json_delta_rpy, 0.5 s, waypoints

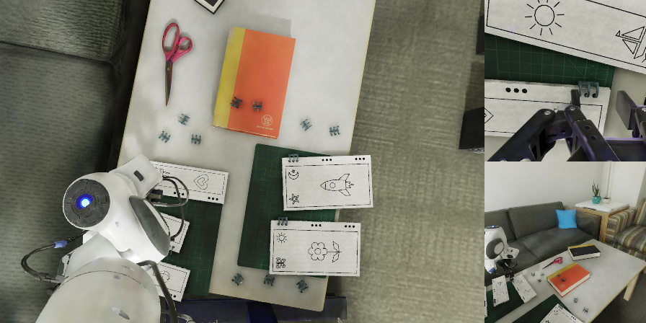R 477 303 46, 0 0 -100, 9 100 0, 42. Camera 506 109 965, 5 -5 -100, 0 -100 5

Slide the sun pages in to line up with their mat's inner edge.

{"arm": {"position": {"x": -9.9, "y": 35.0, "z": 15.0}, "rotation": {"roll": -0.2, "pitch": 0.3, "yaw": 21.7}}}
